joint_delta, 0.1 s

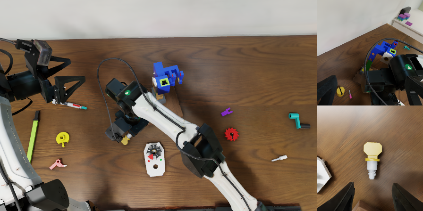R joints 48 145 134 -78 -13 -88, 308 137 69, -15 17 -97, 70 71 1, 45. L joints 24 99 113 -85 69 54, 368 248 394, 51 -79 -35, -76 -60 24, 79. Camera 50 42 932, 38 -1 -93, -3 -100 0

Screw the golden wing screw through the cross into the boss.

R502491460532500508501 L500500500500499500501
